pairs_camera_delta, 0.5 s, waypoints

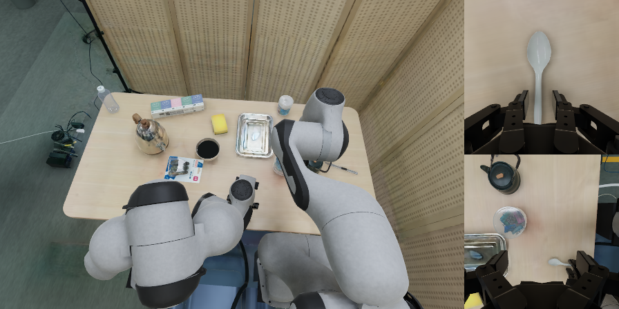R 231 11 891, -1 47 88, -10 88 -47, 85. L 47 218 1087, 5 33 94, 96 25 -14, 31. Camera 1092, 2 -46 -89

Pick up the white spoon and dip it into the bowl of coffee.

L: position x=-2 y=-3 z=+6 rotation rx=+1.4 ry=-0.4 rz=+1.7
